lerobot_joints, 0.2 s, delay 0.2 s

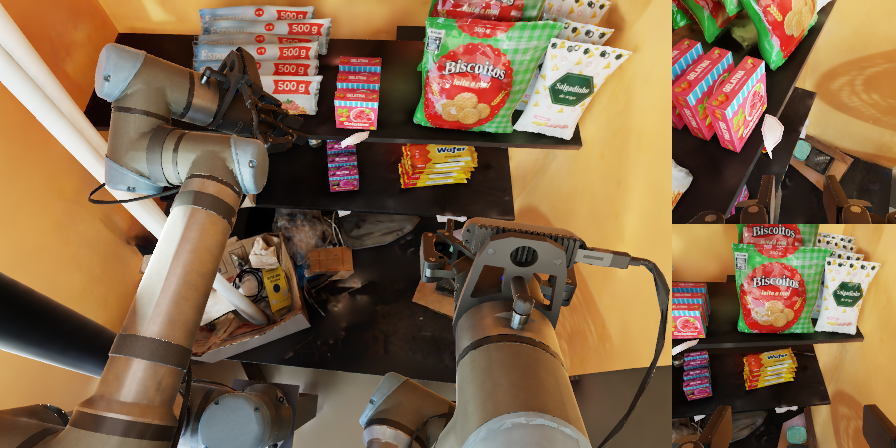R joints 68 -147 109 -105 -81 -14, 273 -145 1024, 80 -17 -58, -13 -99 11, 88. L joints 86 -95 101 -118 -131 54, 518 141 873, 25 -69 -68, -93 -37 4, 36. Camera 82 0 1462, 39 8 -92, 9 -99 -5
{"right_j1.pos": 67.8, "right_j2.pos": -147.1, "right_j3.pos": 109.3, "right_j4.pos": -104.7, "right_j5.pos": -81.3, "right_j6.pos": -14.1, "right_grip.pos": 100, "left_j1.pos": 86.3, "left_j2.pos": -95.1, "left_j3.pos": 100.6, "left_j4.pos": -118.3, "left_j5.pos": -130.8, "left_j6.pos": 54.3, "left_grip.pos": 41}

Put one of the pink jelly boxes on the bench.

{"right_j1.pos": 67.8, "right_j2.pos": -147.1, "right_j3.pos": 109.3, "right_j4.pos": -104.7, "right_j5.pos": -81.3, "right_j6.pos": -14.1, "right_grip.pos": 100, "left_j1.pos": 86.3, "left_j2.pos": -79.1, "left_j3.pos": 83.7, "left_j4.pos": -106.5, "left_j5.pos": -138.4, "left_j6.pos": 74.6, "left_grip.pos": 41}
